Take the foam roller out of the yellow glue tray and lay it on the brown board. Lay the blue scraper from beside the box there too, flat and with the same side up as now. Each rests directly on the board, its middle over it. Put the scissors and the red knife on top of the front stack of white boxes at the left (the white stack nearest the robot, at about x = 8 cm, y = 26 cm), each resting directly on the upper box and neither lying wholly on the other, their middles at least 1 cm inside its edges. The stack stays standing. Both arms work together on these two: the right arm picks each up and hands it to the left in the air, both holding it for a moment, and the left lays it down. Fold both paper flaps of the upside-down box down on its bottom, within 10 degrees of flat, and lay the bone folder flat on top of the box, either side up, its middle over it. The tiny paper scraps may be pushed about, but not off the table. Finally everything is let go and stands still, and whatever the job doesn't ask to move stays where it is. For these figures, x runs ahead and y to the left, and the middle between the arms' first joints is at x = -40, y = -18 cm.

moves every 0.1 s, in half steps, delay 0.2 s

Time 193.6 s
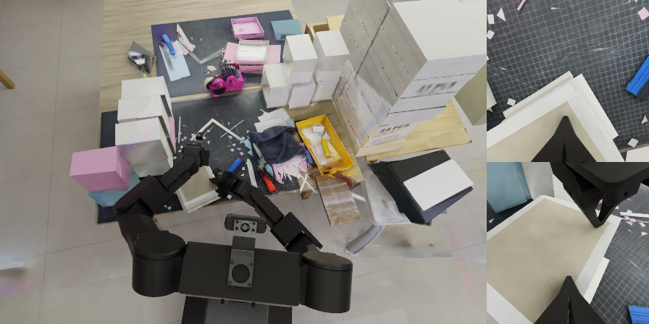C563 R465791378424548544551500586000e562768307 L453790398503597523600500491000e398741332

R504462502 L492432477526502497500e452466485
R498456504505500506500 L493442473520506498500
R492456503507500507500 L499458488514504497500
R492442505507500507500 L497454486516502498500
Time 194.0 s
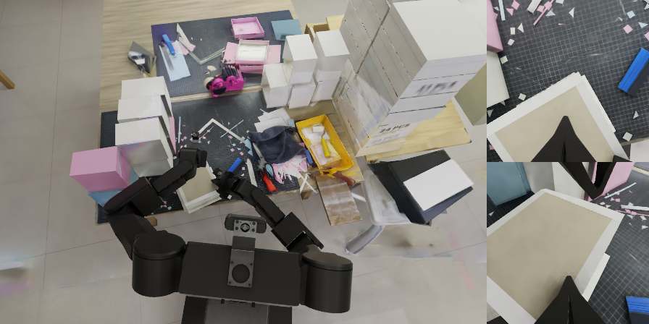C563 R466791376427553542550501586000e563768307 L452779395504592538600500491000e393737330

R488424505507500507500 L488446481520500500500e469474489
R487420507509500509500 L490450479518502498500e467470489
R485426508509500511500 L492462483512504499500
R487442507507500509500 L497474492508502497500
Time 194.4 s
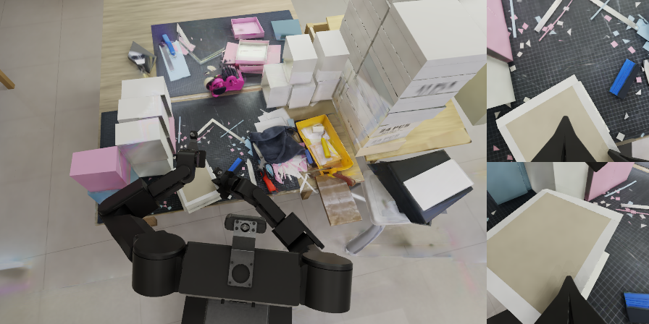C563 R467787375427554542550500586000e563768307 L451772392504587548600500491000e390735328

R487450509509500509500 L496484496
R487452509509500509500 L492490499
R487454507507500509500 L490490499
R487454507507500509500 L490490499
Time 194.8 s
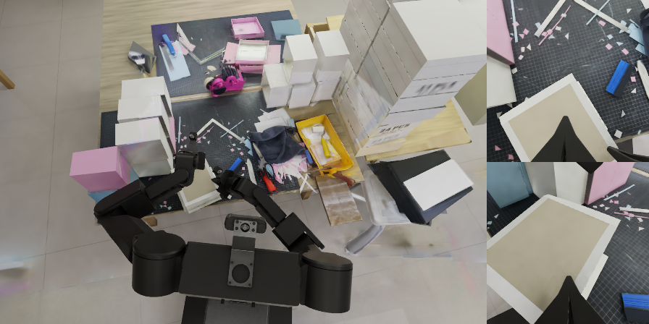C563 R467786375427554542551501586000e563768307 L452769392506586551600499490000e388734327

R487454509509500509500 L490490499
R489464507507500507500 L492494499
R493478507
R494486503
R494490501
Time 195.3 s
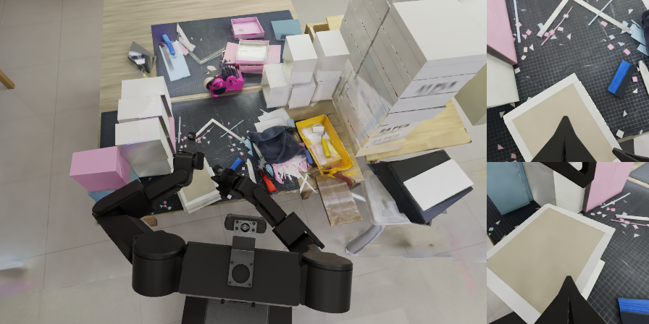C563 R467782376426551544551500586000e563768308 L451769391505586551600500490000e387733327

R496494500
R498496500
hold
hold
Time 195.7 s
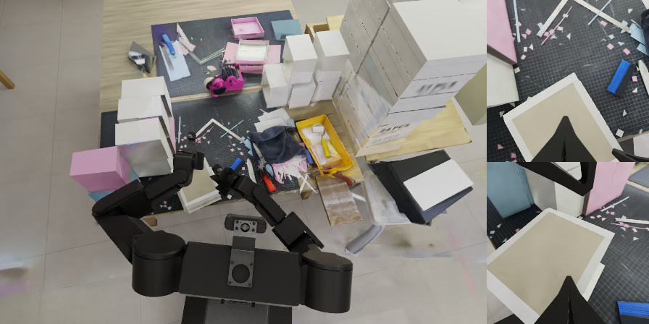C563 R466781376425550544551500586000e563768308 L451769391505586551600499490000e387733327

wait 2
L503504512490502501514
L504510522482506502509
R500510502 L507508548476506502520
R500518502 L505518556468506503512
R500532504498498496500 L514520563468506501522e536460565
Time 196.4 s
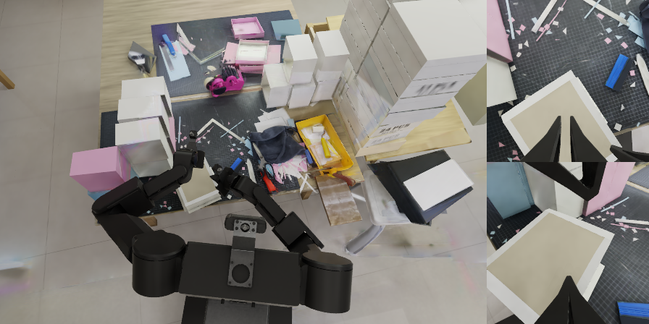C563 R466780376425549544551500586000e563767308 L451770393507591540599498485012e388730331

R502546504 L514524559466506501516e541452568
R505552506 L504522562469506507523
R502554502 L508526558464506503515
R502542498 L515538547468506503520
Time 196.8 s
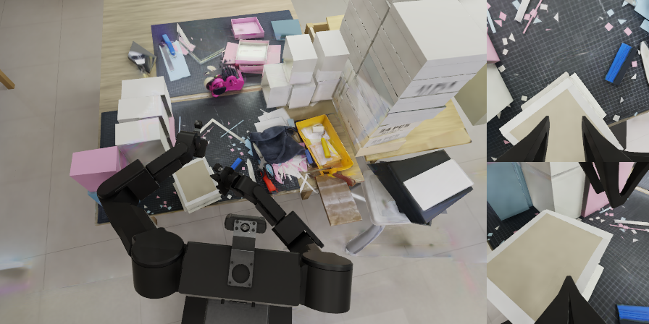C563 R466783378424548545551500586000e563767308 L453773403509598517598495479039e394723341

R502530496 L510542539474502505513e555468551
R499516494 L509540527478500502508e549464546
R499516494 L496530522493500507500
R499516494 L505526510
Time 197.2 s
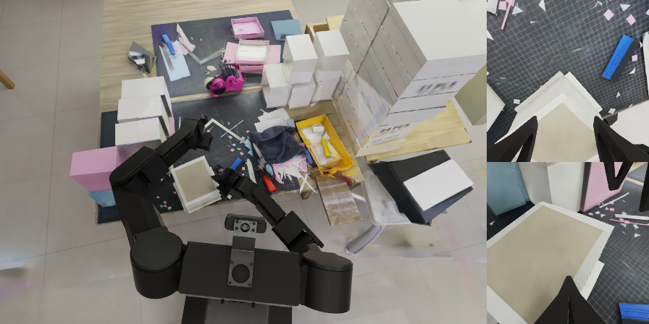C563 R466787379425549545551500586000e563767308 L455780408508600496596491475058e402719349

R499516494 L510524499
R500514496 L514522497e515486513
R500508496 L515526492e515484515
R500506498 L502520498499504508500
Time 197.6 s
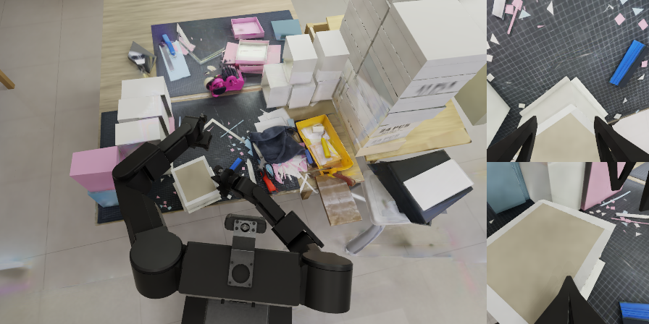C563 R466788378425550544551500586000e563767308 L456783409511599495597488477058e405716351

R498502498 L503506510
L505506510
L509504507
L511504505e511490509
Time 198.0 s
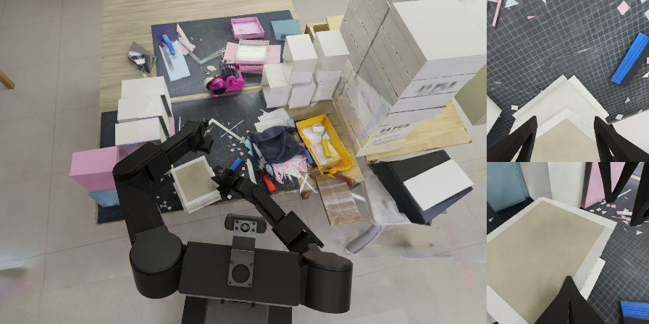C563 R466788378425550544551500586000e563767308 L455787408508599494597490476058e406715352

L510504503e511490509
L508500503
L507496507
L507498507
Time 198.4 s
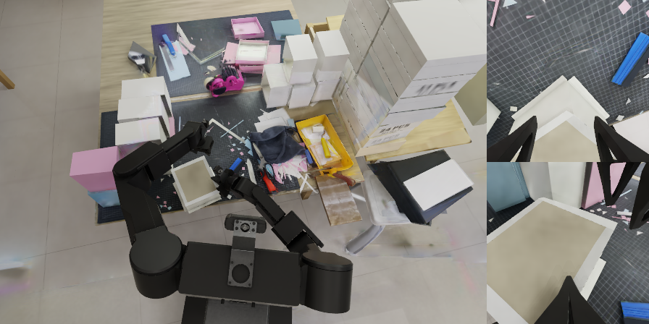C563 R466788378425550544551500586000e562767308 L456788408508599494597490476058e406714353

L507498507
L506498503
hold
hold
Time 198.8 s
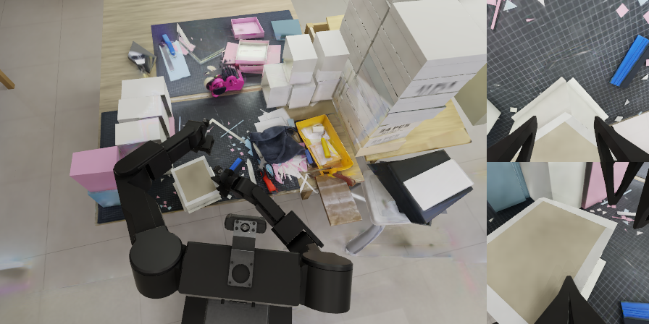C563 R466788378425550544551500586000e562767309 L457787408508599494597490476058e407714353

hold
R498506498 L502518500
R493512495502500502500 L502536498
R493516495 L499552494
R497520494 L497562488
